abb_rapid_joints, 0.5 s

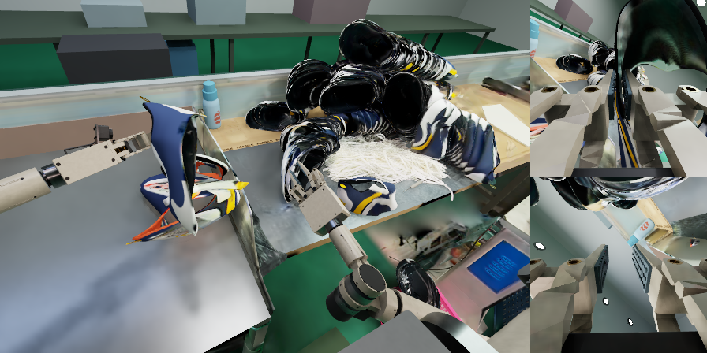R joints 113 -83 43 102 -66 -57 25, 557 -354 192, 99 -10 -2, 5 68 -73, 26. L joints -139 -105 130 -86 -47 38 -12, 623 -50 328, 38 -93 -2, -73 -31 61, 7. Base. Head -26 45. Camera 164 -25 632, 63 -37 -69, -43 -90 9
T_ROB_R: MoveAbsJ [112.6,-83.3,42.9,101.9,-65.6,-57.0,24.9], vmax, fine, tool0;
T_ROB_R: g_MoveTo 25.6;
T_ROB_L: MoveAbsJ [-139.2,-105.2,129.8,-85.6,-47.2,38.1,-12.2], vmax, fine, tool0;
T_ROB_L: g_MoveTo 7.1;
Set_base [0.0,0.0,0.0];
Set_head [-25.8,44.6];

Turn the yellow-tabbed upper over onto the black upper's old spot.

T_ROB_R: MoveAbsJ [112.8,-83.3,43.6,102.7,-62.7,-57.6,26.2], vmax, fine, tool0;
T_ROB_R: g_MoveTo 25.7;
T_ROB_L: g_MoveTo 0.0;
Set_head [-25.7,44.6];
